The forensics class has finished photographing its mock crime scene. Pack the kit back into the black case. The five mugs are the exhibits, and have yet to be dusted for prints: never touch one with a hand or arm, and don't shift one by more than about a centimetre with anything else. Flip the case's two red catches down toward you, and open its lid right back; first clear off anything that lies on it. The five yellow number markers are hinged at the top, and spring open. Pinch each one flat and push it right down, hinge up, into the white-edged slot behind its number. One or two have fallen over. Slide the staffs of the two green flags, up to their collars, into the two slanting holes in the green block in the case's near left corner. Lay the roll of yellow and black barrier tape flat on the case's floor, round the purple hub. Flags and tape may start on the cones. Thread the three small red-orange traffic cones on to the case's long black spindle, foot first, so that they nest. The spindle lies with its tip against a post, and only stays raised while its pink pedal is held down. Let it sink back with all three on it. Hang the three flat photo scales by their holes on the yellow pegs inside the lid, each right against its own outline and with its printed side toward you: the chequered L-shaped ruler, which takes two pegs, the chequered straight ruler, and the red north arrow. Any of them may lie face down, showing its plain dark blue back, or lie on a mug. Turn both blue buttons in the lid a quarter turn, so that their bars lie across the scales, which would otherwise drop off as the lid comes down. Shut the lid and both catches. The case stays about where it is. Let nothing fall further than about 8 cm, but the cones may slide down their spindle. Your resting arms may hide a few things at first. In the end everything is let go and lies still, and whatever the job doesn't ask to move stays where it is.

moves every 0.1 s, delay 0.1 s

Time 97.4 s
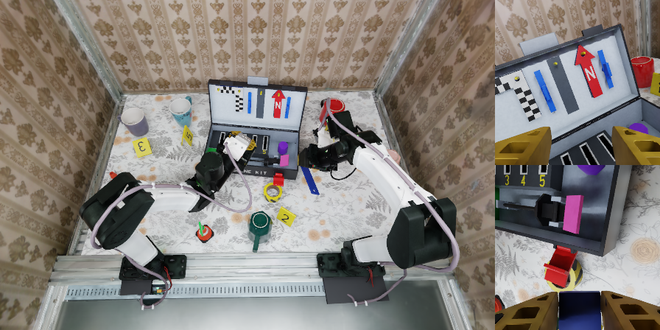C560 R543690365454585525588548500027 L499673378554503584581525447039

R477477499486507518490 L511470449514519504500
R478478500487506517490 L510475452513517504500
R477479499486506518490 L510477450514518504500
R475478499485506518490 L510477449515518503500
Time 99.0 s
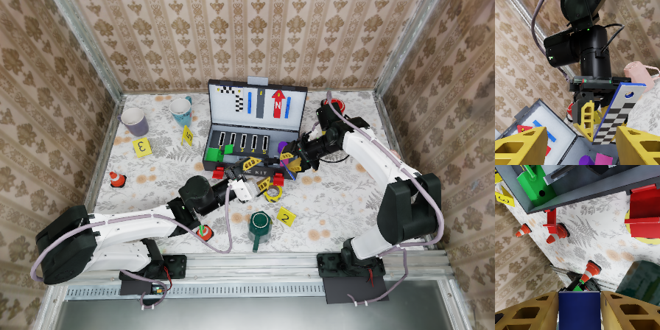C560 R525683362424565500555564446027 L511659342586492550545556430044

R480479499486501512490 L495490486504504496500
R481479497487501512490 L495490487504503496500
R484480499490500510490 L494490487504503495500
R484480499490500510490 L495490489504503495500
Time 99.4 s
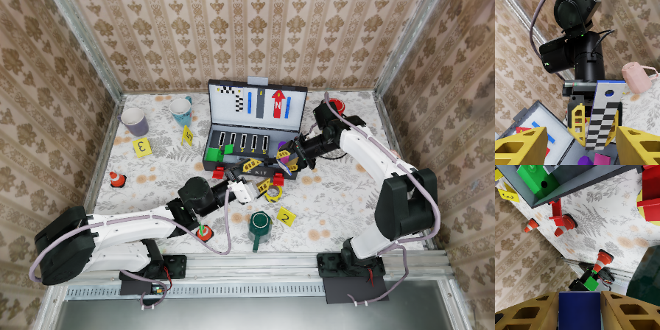C560 R522681362420560495550561438027 L510659341587492548544556430044

R483480499489500510490 L497491494503502496500
R484481499490500509490 L499490497503501496500
R487482500493499508490 L499490498502500496500
R489483501496499507490 L499493499502500497500
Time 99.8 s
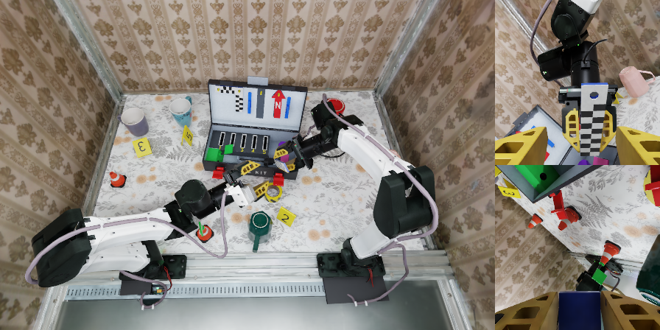C560 R520681361418557492546557432027 L510657339588489546544557430044

R490483501497498507490 L499496500
R491484501498498506490
R491484501498498506490 L500502501
R493487500498498505490 L500503501
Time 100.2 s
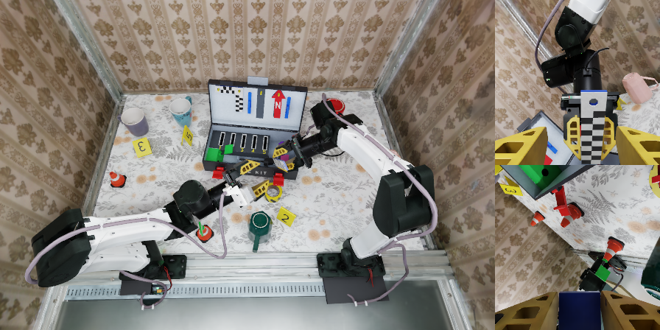C560 R519678362417555492545558432027 L510656339588486546545557431044

R495492498498499504490 L500503501
R498497498 L500502501
hold
hold
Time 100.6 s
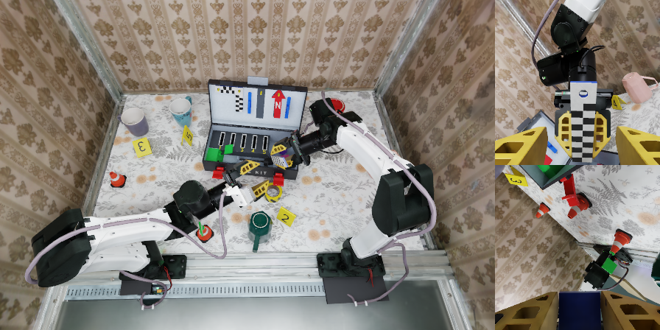C560 R518676362415552490543559432027 L509656339588487546545557431044

hold
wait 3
L509499505
L519497508499500502500
L526495511
